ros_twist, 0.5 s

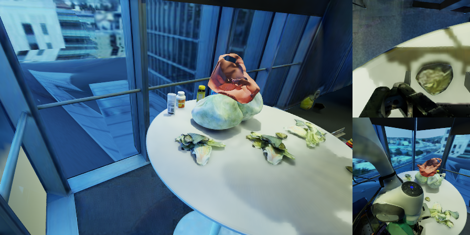R 333 -246 19, 0 0 -100, -10 100 0, 75. Camera 312 557 444, 73 -48 -48, -53 -85 5

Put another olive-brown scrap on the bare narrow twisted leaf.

twist: {linear: {x: -0.001, y: 0.000, z: -0.007}, angular: {x: 0.00, y: 0.00, z: 0.00}}
gripper: {position: 0.075}
